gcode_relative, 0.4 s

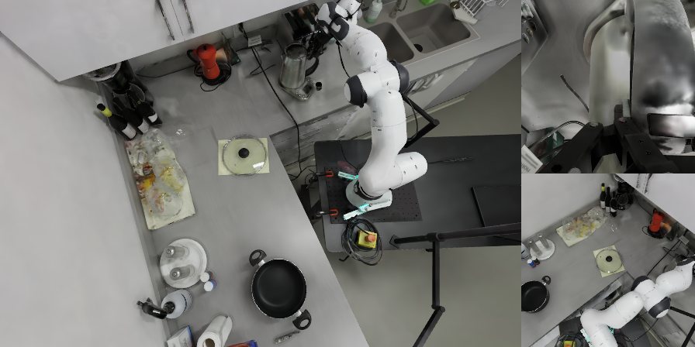R 212 -743 208, 44 7 -89, -14 99 0, 40. Camera 506 283 1322, -1 -31 -95, -100 4 0

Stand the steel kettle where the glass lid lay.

G91 G1 X-23.1 Y14.3 Z23.2 A0.0 B0.2 C0.0 S0.4
